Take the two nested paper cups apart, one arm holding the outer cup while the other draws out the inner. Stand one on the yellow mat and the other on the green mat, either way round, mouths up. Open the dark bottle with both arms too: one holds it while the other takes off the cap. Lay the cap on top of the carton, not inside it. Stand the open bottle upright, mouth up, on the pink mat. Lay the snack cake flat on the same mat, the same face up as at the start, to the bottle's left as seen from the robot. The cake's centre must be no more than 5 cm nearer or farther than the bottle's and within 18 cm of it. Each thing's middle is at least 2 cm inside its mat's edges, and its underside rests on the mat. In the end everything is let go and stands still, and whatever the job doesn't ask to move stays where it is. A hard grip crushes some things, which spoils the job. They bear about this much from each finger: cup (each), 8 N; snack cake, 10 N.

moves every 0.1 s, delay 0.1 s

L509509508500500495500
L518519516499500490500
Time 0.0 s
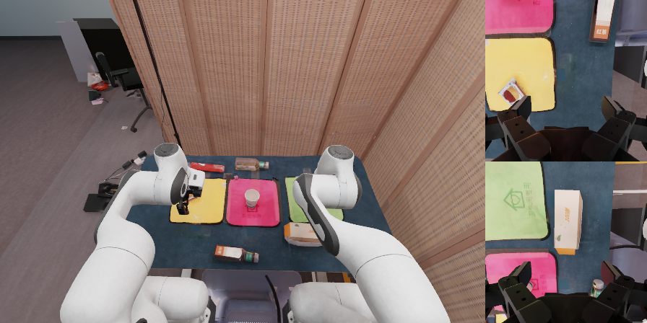C550 R566707360499600503495503400085e563624240 L443706365499600503494503400085e437624245

L526527522499501486500
L531535526497502484500
L534540528496502483500
L534540528496502484500
L534539529496502484500
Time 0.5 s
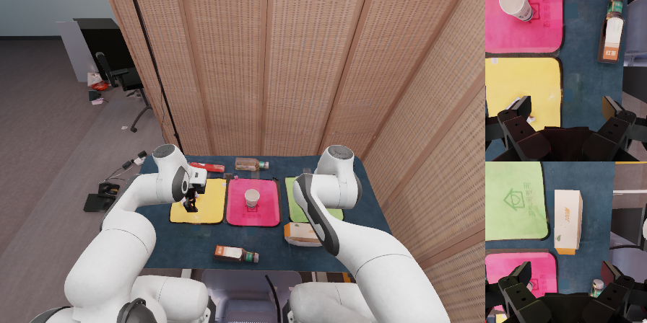C550 R566707360499600503495503400085e563624240 L451713372515599504496504400085e435621253

L534537530497503484500
L532534531497503484500
L532534532497502484500
L532535533497502484500
L531535533498502485500
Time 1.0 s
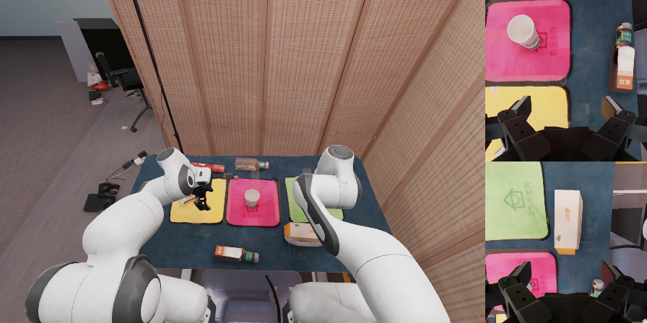C550 R566707360499600503495503400085e563624240 L463724380535593501495502400085e434617271

L531537533498502485500
L531538534498502485500
L530537534498502486500
L530538534498502486500
L531538534498502486500
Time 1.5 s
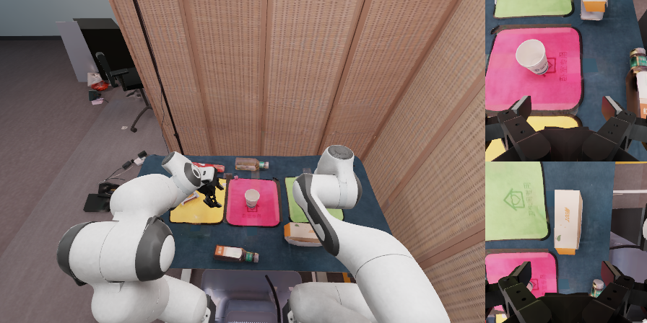C550 R566707360499600503495503400085e563624240 L474734389554584498495501400085e437617291

L531537532498502486500
L531537532498502485500
L531537532498502485500
L530535530498503485500
L523529524499502489500
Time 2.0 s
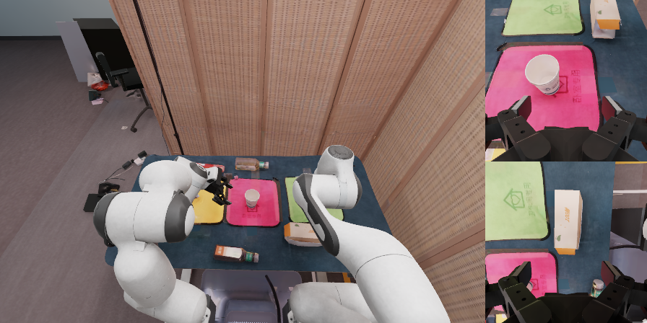C550 R566707360499600503495503400085e563624240 L484745398569573497495500400085e443621310

L520525522499502490500
L518521519500502491500
L517517517500501491500
L514516516500501491500
L512515514500501492500
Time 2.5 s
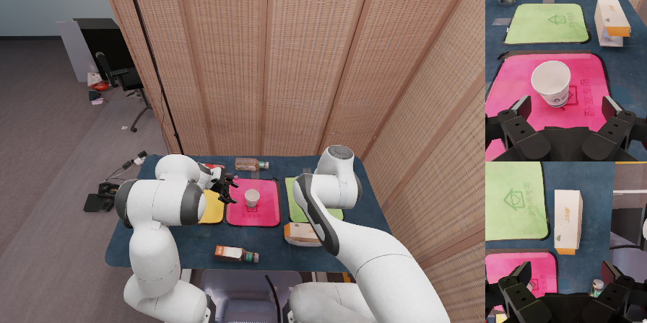C550 R566707360499600503495503400085e563624240 L491752404576565495493499400085e447628323

L511514512500501493500
L510513511500501494500
L510512510500501494500
L511512510500501494500
L510512509501500494500
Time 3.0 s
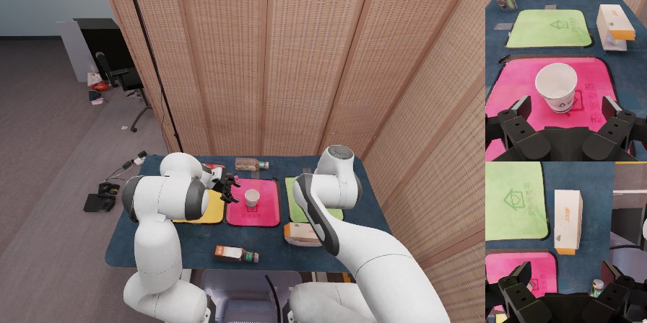C550 R566707360499600503495503400085e563624240 L494755407579561494493499400085e448631328

L508510508501500495500
L506509506501501496500
L505506505500501497500
L504505505500501497500
L504505504
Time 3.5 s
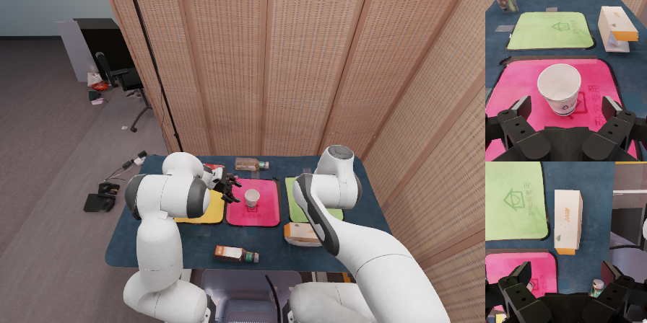C550 R566707360499600503495503400085e563624240 L495757408580559494493499400085e449633330

L504506503
L503506503
L502505502
L501503502
hold
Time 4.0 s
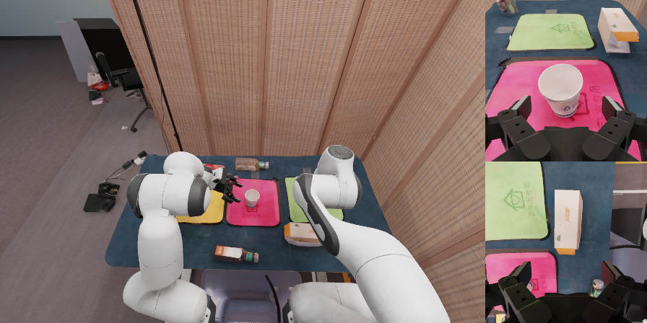C550 R566707360499600503495503400085e563624240 L496758409581558493492499400085e449634332

L500498500
L500497500
L500497499
L500498499
L500498498
L500498498
L500498498
L500498498
L504509499500499493500
L508520500500499487500
L510533500499500482500
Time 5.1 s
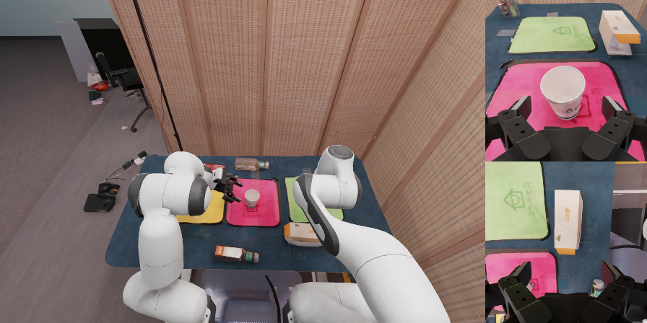C550 R566707360499600503495503400085e563624240 L497758409584554494493500400085e448636334

L510545502498501480500
L516547505498501483500
L521543508499501486500
L522534508499501490500
L523523507499501494500
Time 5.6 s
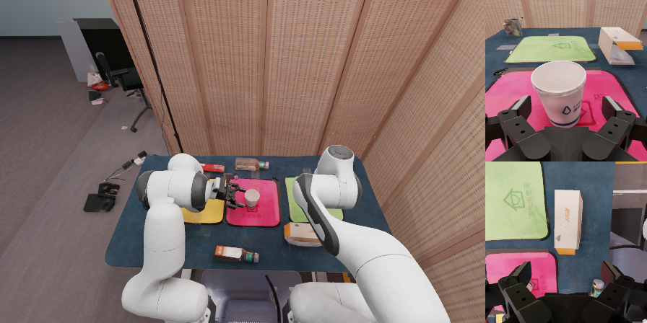C550 R566707360499600503495503400085e563624240 L502770408594534494493500400085e446647345

L521515506
L517510505
L514508503
L511510502
L510512502
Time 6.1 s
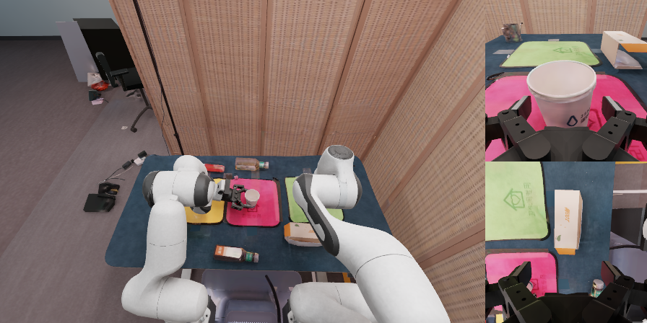C550 R566707360499600503495503400085e563624240 L509772409595529493493500400085e447653349

L510514501
L510515501
L510516502500501503500
L509516502500501504500
L507515502500501504500
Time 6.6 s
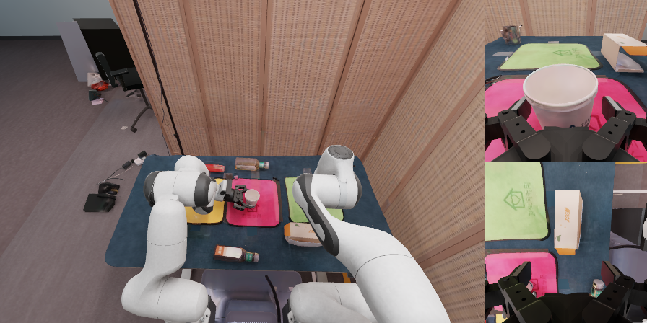C550 R566707360499600503495503400085e563624240 L511772409596528493493499400085e448653349

L505514502500500504500
L504514502500500503500
L503513502500500503500
L503513502500500503500
L503512502
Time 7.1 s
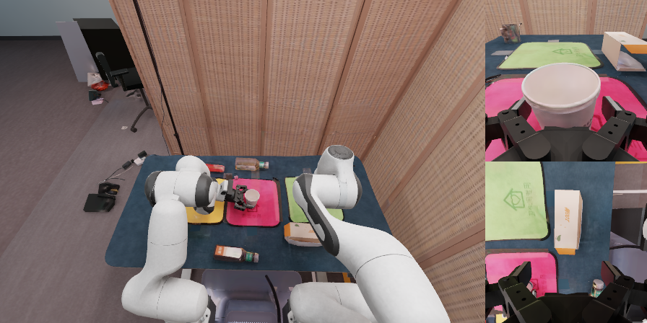C550 R566707360499600503495503400085e563624240 L512774409595529493493499400085e448654350

L502508501
L501505501
hold
L498499501
L498498501
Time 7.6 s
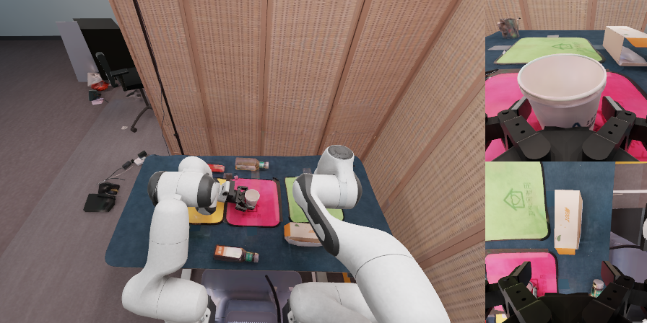C550 R566707360499600503495503400085e563624240 L514777409595531493493499400085e450656350

L498498500
L499498499
L500498498
L501498498
L501498498
L500498498
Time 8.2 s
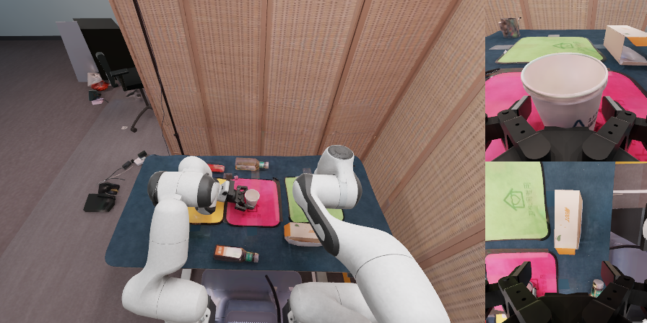C550 R566707360499600503495503400085e563624240 L513777409595531493493499400085e450656351

L499498499
L499498499
L499498499
L500498499
L500498499
R493508508501501508500 L500499499
R486516516501501515500 L500500499
R481525524502501522500 L500500499500500500476
R478533528501501525500 L500500499500500500476
